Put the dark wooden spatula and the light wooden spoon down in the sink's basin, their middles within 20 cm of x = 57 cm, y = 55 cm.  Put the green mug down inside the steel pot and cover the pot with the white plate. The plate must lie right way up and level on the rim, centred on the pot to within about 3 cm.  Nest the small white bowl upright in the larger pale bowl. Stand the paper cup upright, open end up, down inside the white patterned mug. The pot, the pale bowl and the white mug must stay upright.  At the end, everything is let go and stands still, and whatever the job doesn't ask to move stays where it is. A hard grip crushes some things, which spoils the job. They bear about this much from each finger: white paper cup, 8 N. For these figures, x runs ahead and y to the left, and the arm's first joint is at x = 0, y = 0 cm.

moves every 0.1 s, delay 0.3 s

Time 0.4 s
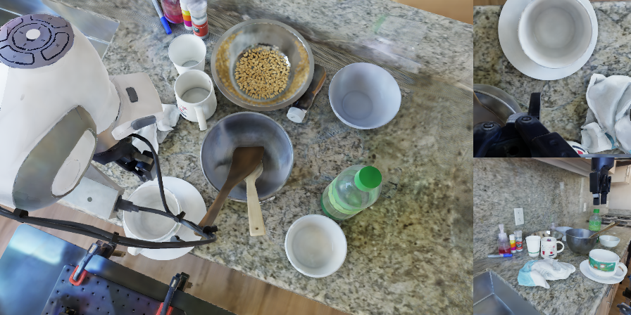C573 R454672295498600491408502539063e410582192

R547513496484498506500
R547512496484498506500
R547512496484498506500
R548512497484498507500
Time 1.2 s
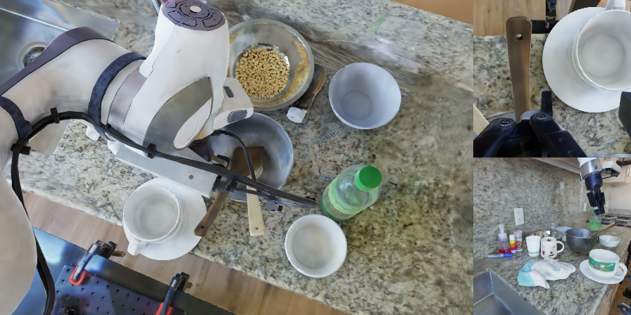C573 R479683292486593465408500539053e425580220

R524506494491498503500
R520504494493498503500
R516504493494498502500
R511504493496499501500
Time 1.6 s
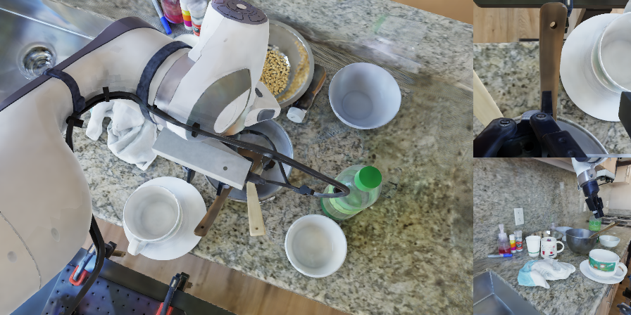C573 R485688291483590459408500539053e430582229

R508503492497499501500
R507502492
R507503491
R506504491
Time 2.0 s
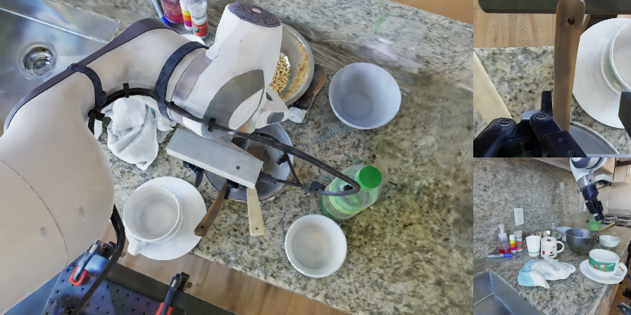C573 R488691290481587455408500539053e433583233

R505505491
R505504492
R506503493
R506501495
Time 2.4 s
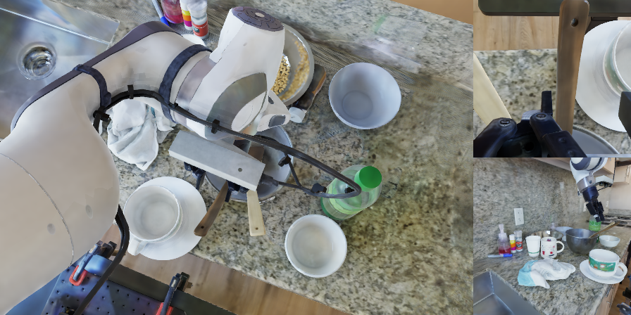C573 R488692289480587455408499539053e433583234

R507501495
R507500495
R507500495
R505500496
R503501498
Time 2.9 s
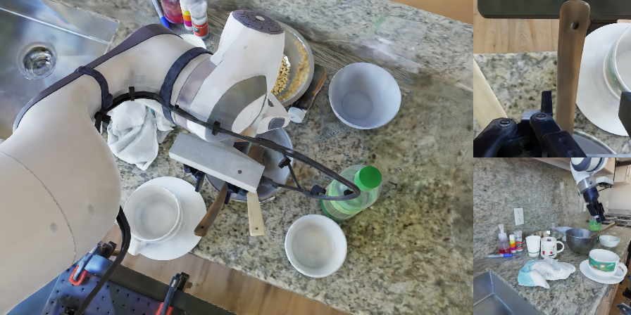C573 R488693288480586454408499539053e433583234

hold
hold
hold
hold
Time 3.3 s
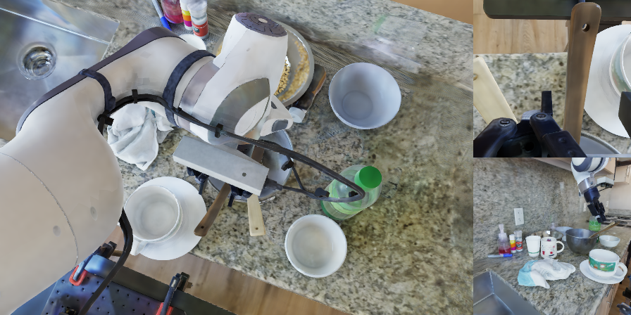C573 R489693287481586454407500538053e434583234

hold
R498509495
R497520489
R495529484
R494534480
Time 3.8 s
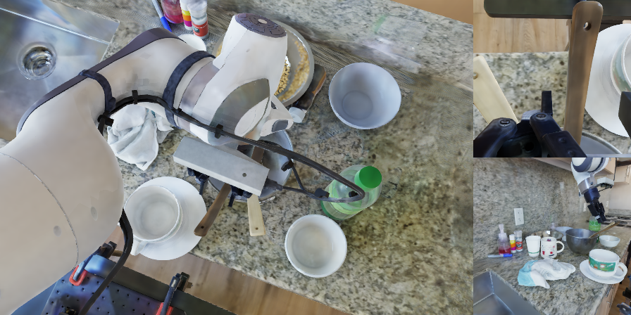C573 R489693287481587454407500538053e434583234

R495524485
R497513491
R499504496499501500460
R500500499500501500460
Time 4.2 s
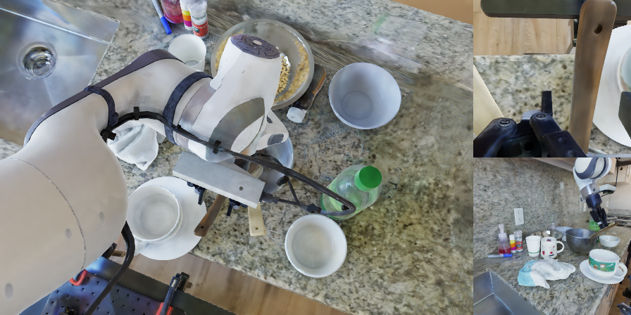C573 R488701283481587454407500537053e434583234

R501499500500501500460
R501499500500501500460
R500499500500501500470
R500499500500501500479
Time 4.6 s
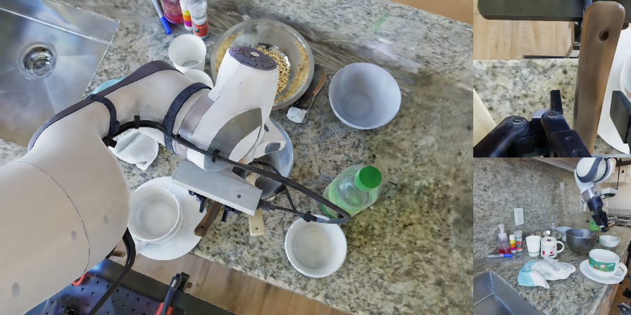C573 R487704282481586453407500537036e434583234

R500499500500501500480
R500499500500501500480
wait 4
R498488500501500499490
R498477498503500498490
R495465494509500496490
R492457487514500493490
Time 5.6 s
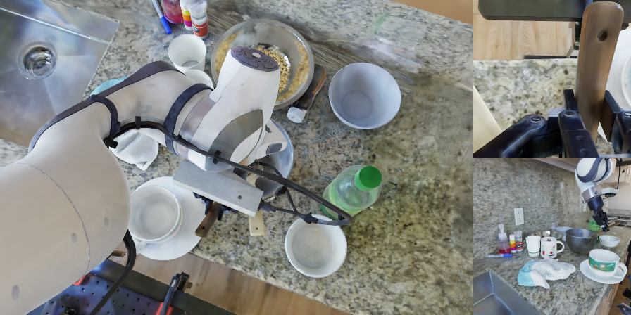C573 R488704282481587454407500538021e433583233

R489453481518500492490
R487454478521500490490
R487459477522499489490
R487464478521498489490
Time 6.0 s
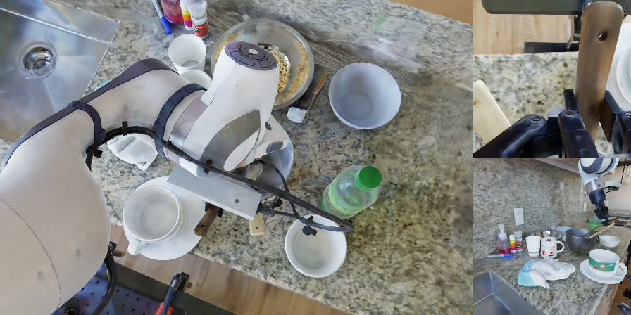C573 R488695282484591461408500539021e429581224

R489478484515498492490
R492490490509497495490
R496500495504497498490
R500505499502497499490
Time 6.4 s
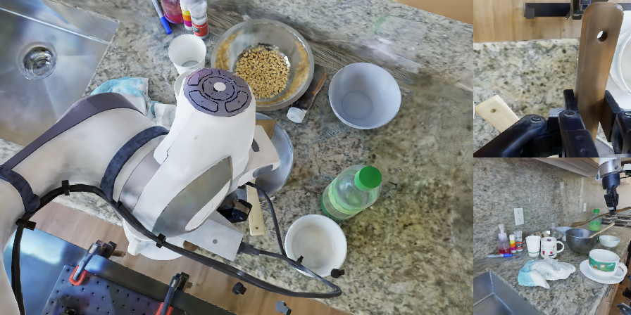C573 R486681276492598480409501540021e417580203

R503506500
R503505501
R503503500
R503501500
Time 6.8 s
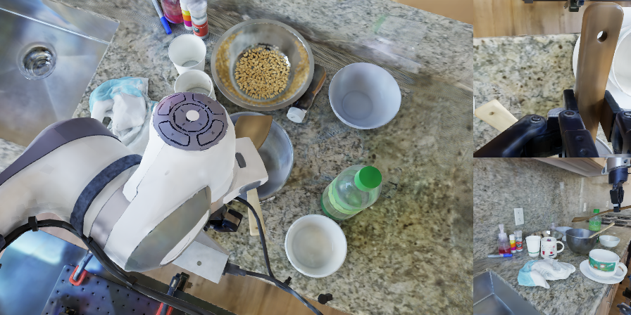C573 R483679274495599486408501540021e412581194

R502500500
hold
hold
hold
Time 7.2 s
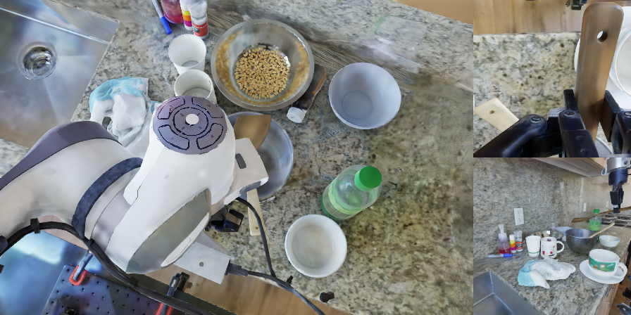C573 R484680274496599487408501538021e412581194

hold
R491504508
R482508516
R471513523
R462516529500500500490
R456518531500500501490
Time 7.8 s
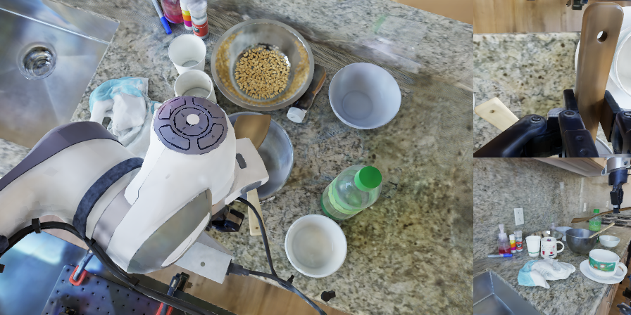C573 R484680275496599487407501538021e412581195

R454518532501500501490
R455518531502500502490
R456518530502499502490
R456519529502498502490
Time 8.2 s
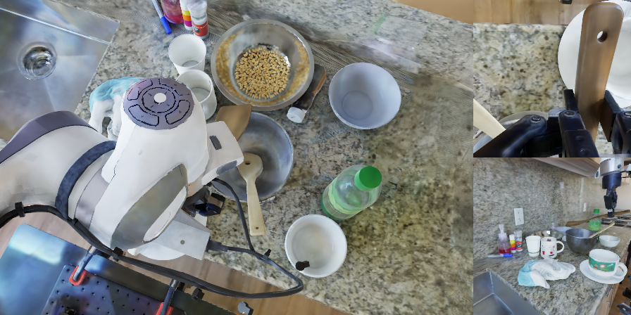C573 R476685282498599486406502533021e413581196

R456519529502497503490
R455519529503496503490
R455519529503495503490
R455520528503493503490
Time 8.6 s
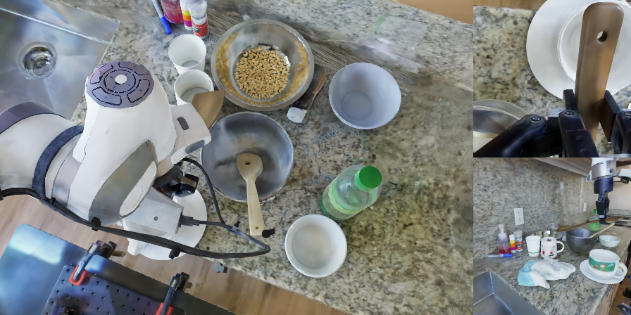C573 R465690290498599487404502528021e414580199

R455520527503492503490
R455520527503490504490
R456520527503488504490
R456520526504486504490
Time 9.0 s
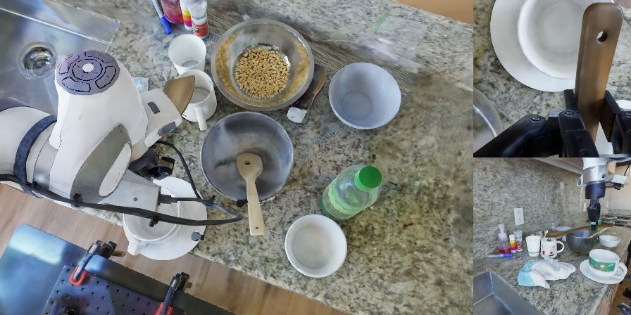C573 R454696299498599490402500519021e416580204

R456521526504485505490
R456521525504483505490
R456521525504482505490
R457521526504482505490
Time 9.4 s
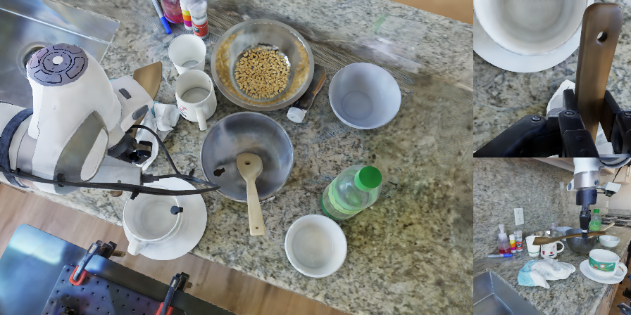C573 R443702307498600493400499505021e417579209

R456521526504482505490
R457521527504482505490
R457520528504482505490
R457520529503482505490
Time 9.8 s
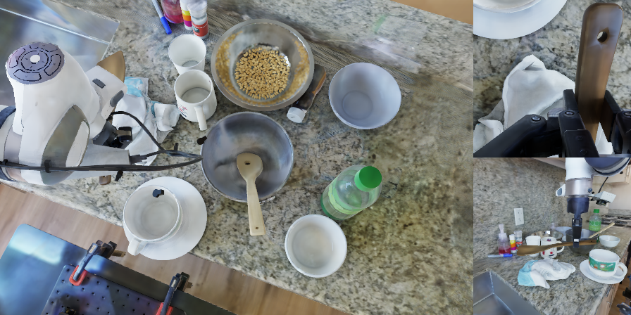C573 R432708314497600497401496485021e418579216

R456520530503482505490
R456520531503482505490
R456520531504482505490
R456521532504482504490
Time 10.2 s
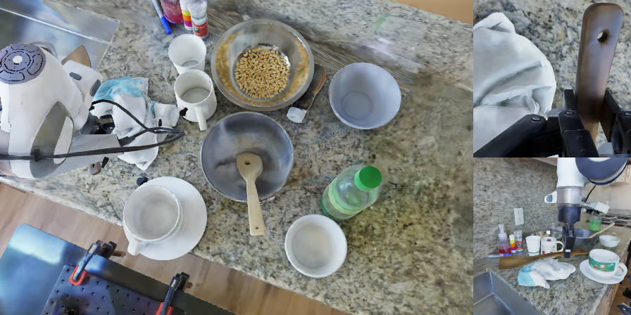C573 R420715322495600501407495463021e418580225

R457521531503483504490
R457521532503484505490
R457521533502485505490
R457522534502486505490
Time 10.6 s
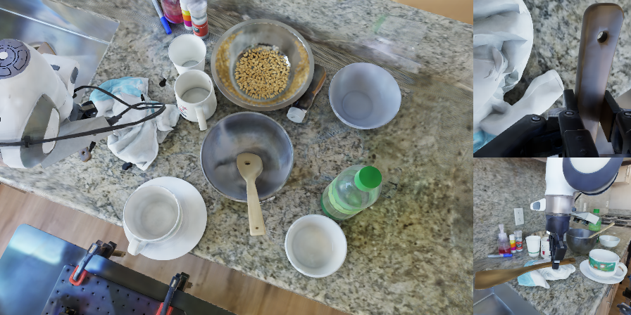C573 R411720329493600504416496447021e417582234

R457522534502486504490
R457523534503487504490
R457523534502487504490
R458523535502488504490
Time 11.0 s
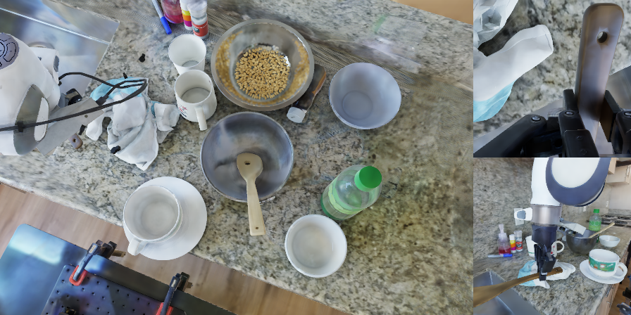C573 R399727338490599505427496431021e416586246

R459523536502488504490
R460523537502489504490
R461523537502489503490
R462524537502490503490
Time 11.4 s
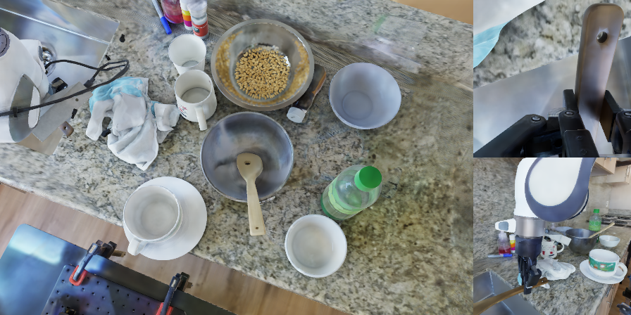C573 R390732345487599507437497423021e414591255

R462524538502490503490
R462525538502490502490
R462526537501490502490
R463529536501491502490
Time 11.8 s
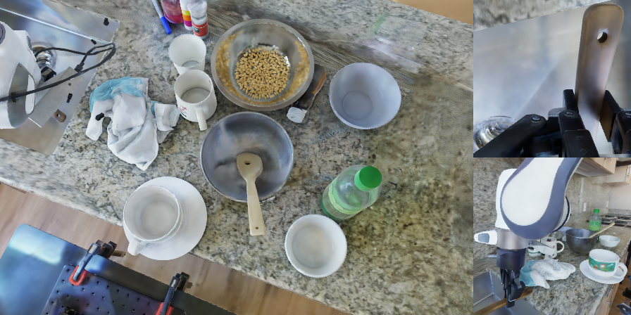C573 R381738354484598508446498416021e413598265

R464532534501492502490
R467537531501493502490
R469540528501493502490
R472543525501494502490
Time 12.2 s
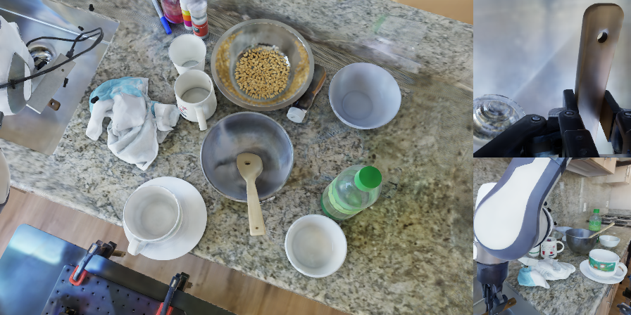C573 R373745364483598508455500411021e411607274

R474545523501495502490
R477547520500497502490
R479547517
R483534513
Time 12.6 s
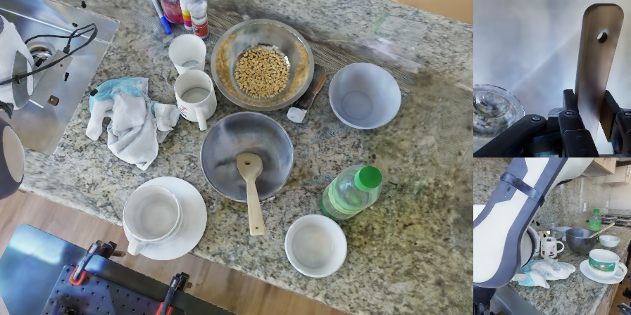C573 R366758371481598508462500407021e408619282

R485531511
R487528509
R489526508
R490521506
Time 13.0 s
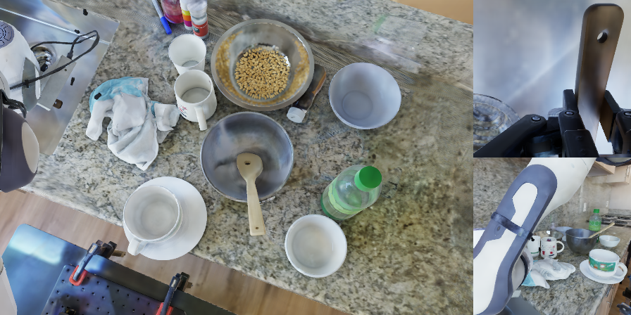C573 R363770373480598507463500407021e407630288

R491519506
R491516505
R491514505
R492513505
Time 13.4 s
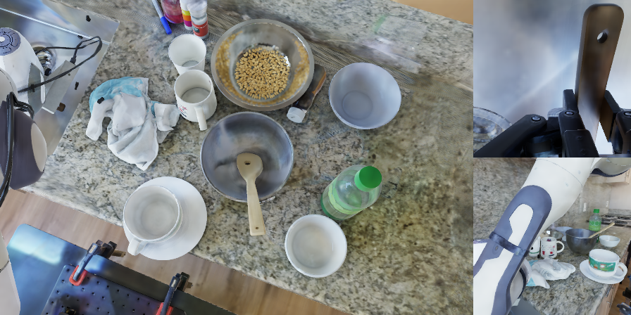C573 R362777374480598507464499407021e406636290

R492512504
R493511504
R493511504
R493510504
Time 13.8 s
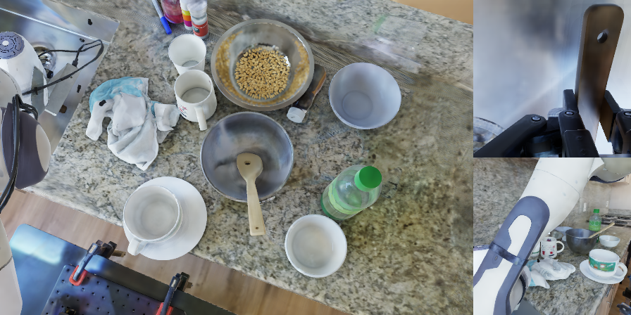C573 R362780374480598507464499407021e406639291

R493507504501500500526
R493504503501500500526
R493502503500500500525
R494501502500500500517
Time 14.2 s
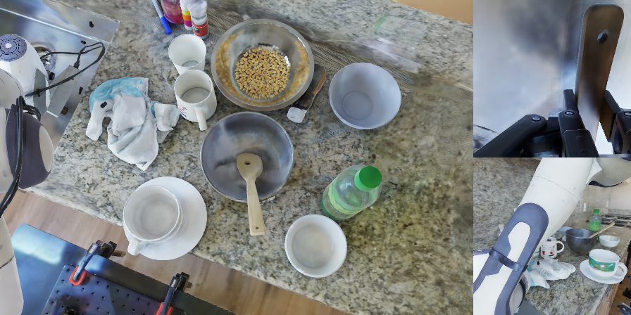C573 R361783374479598507464499407021e406641291

R494502501500500500508
R495502500
R496502500
R498502500
